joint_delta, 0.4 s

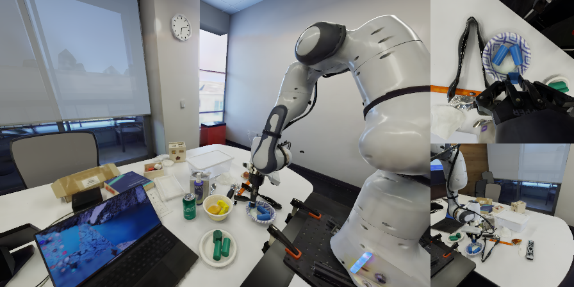R joints -29 36 10 -145 -13 175 -34, 382 -77 76, -7 12 -99, -44 89 14, 28. Camera 87 492 612, 67 -65 -34, -69 -73 3

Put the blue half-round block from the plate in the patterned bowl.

R500505491507494488490472
